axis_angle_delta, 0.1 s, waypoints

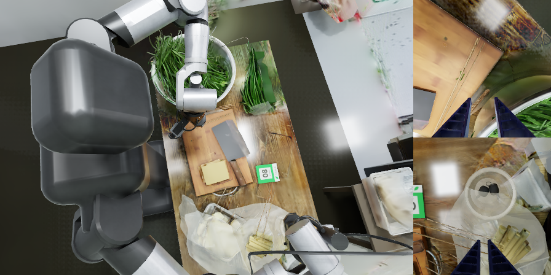R 463 -367 217, 21 -1 -98, -6 -100 0, 11. L 206 124 128, -13 10 -99, -63 76 16, 30. Camera 212 -190 1057, 5 23 -97, 98 -19 0

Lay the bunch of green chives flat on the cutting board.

right position: 0.0 -0.1 0.0; rotation: 0.22 0.97 -0.10 0.3; gripper: 1.0
left position: 0.6 2.5 2.7; rotation: 0.05 -0.17 0.98 16.8
